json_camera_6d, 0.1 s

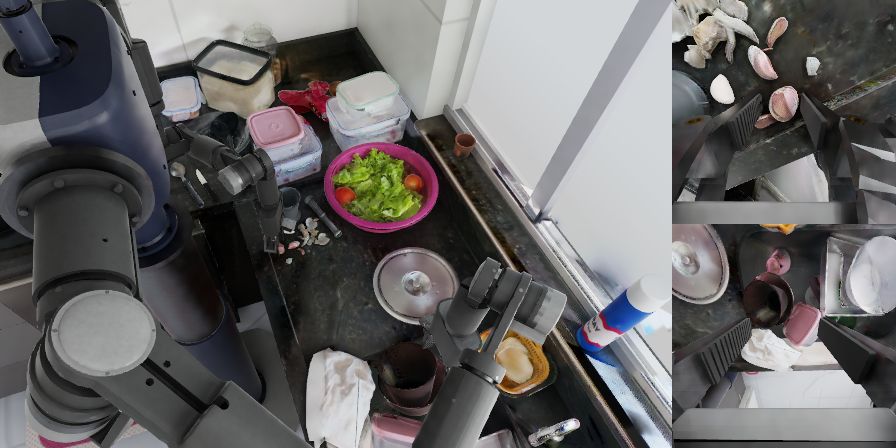R 186 263 855, 0 58 82, 32 78 -55, 73. L -156 61 1243, 0 58 81, -17 80 -57, 44. Camera 1068, 0 -58 -82
{"right": {"position": [0.186, 0.263, 0.855], "rotation": [0.949, -0.256, 0.184, 0.315, 0.777, -0.545], "gripper": 0.073}, "left": {"position": [-0.156, 0.061, 1.243], "rotation": [0.985, 0.144, -0.099, -0.175, 0.802, -0.571], "gripper": 0.044}}

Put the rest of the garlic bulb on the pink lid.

{"right": {"position": [0.184, 0.261, 0.856], "rotation": [0.949, -0.253, 0.187, 0.314, 0.776, -0.547], "gripper": 0.075}, "left": {"position": [-0.156, 0.062, 1.245], "rotation": [0.985, 0.143, -0.100, -0.174, 0.800, -0.575], "gripper": 0.046}}
